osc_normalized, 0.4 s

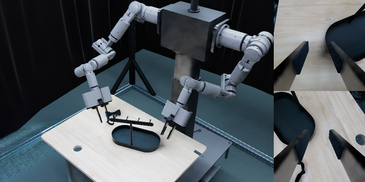R 530 -198 126, 20 59 -78, 95 -32 0, 37. L 377 133 102, 57 -4 -82, -7 -100 0, 38. Base. Camera 1443 862 1276, -62 -55 -56, -66 75 0

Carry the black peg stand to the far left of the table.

[0.004, -0.006, -0.077, 0.000, 0.000, 0.000, 0.22, 0.007, -0.002, -0.064, -0.006, -0.005, 0.000, 0.22, 0.000, 0.000, 0.000]
